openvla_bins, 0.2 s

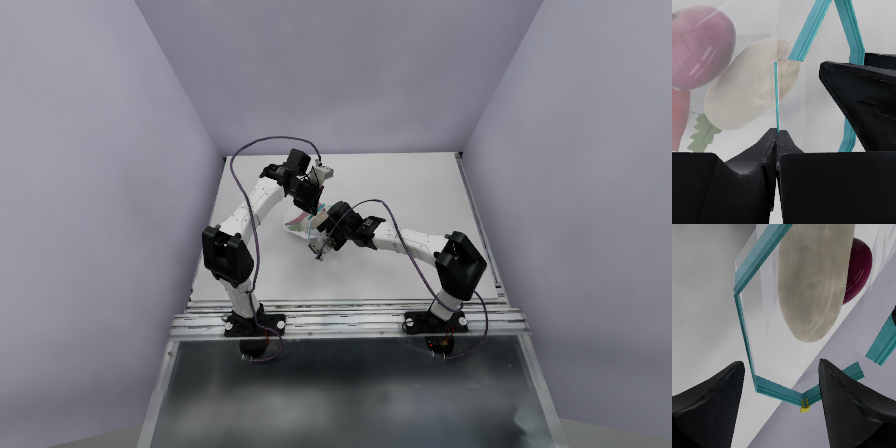R -3 -7 941, -47 -2 88, -59 -74 -33, 53. L -74 -45 917, 45 23 86, 75 43 -50, 1. Camera 951, -2 -50 -87

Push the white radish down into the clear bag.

126 128 131 128 128 127 155 128 128 128 128 128 127 0
